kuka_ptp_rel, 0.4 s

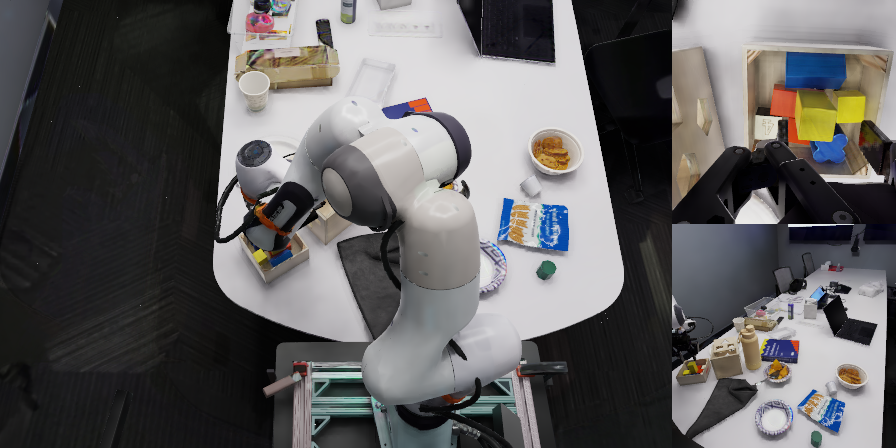R joints 15 28 21 -133 -26 157 22, 394 319 120, -2 -2 -100, -57 82 0, 55. Camera -234 173 1378, 46 -1 -89, 0 -100 1

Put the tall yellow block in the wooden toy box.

PTP_REL {A1 2.33, A2 1.98, A3 -3.13, A4 0.21, A5 -3.13, A6 4.06, A7 5.16}
GRIP(48.8)
